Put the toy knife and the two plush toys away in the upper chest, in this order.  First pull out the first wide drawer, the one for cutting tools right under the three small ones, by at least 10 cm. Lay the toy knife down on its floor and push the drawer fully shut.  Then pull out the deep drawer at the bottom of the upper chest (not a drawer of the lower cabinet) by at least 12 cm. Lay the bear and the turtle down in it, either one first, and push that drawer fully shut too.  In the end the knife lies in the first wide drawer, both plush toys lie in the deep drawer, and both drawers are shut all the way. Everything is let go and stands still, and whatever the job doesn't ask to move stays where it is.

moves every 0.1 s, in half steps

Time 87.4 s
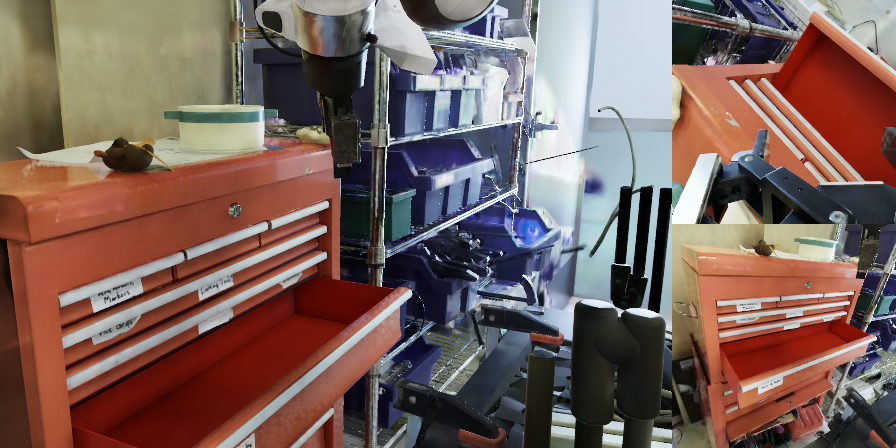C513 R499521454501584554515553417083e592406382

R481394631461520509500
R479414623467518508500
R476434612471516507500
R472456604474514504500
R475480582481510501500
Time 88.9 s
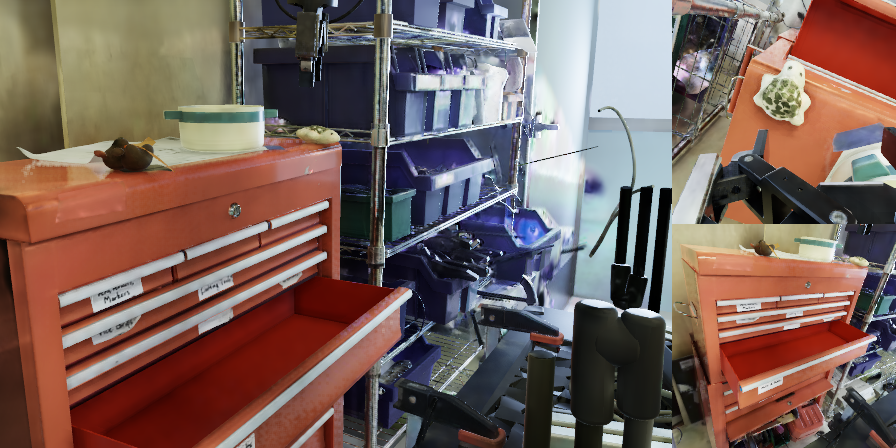C513 R489503495495599510492510401083e572419400

R488512548494504499500
R490512541495504497500
R492512539494504499500
R494512540494506499500
R494512540494506499500
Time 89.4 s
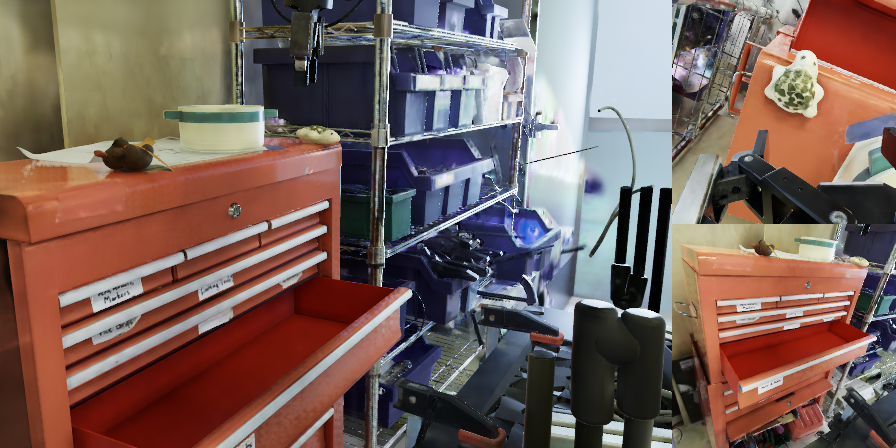C513 R487503498494600507490506401083e569423404

R496512540495506497500
R497512536
R498512531
R500514525
R501512521
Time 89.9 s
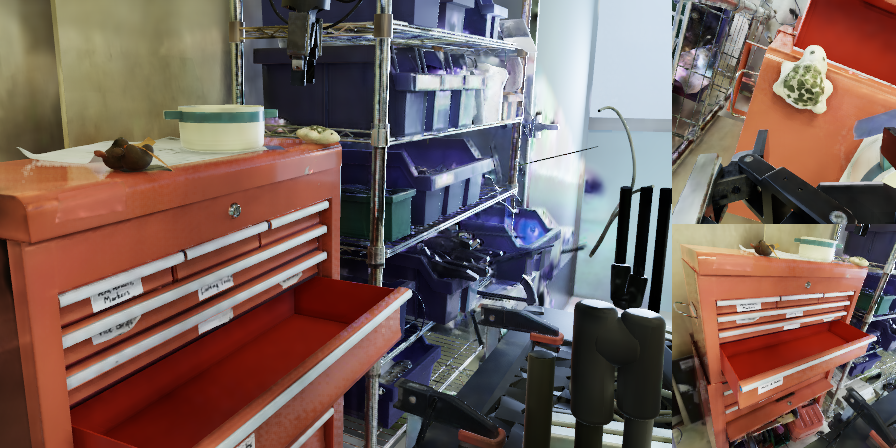C513 R486503501495600505489504401083e567426407

R503512519
R504510517
R503508513
R500504506
hold
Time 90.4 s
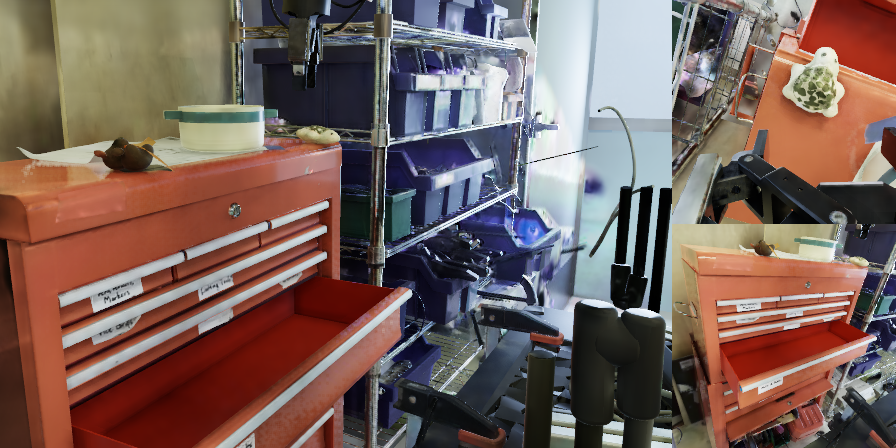C513 R486505504496600504489504401083e566428409

hold
R501498496
R503498497
R505500497
R505500497
R505500497
R505500497
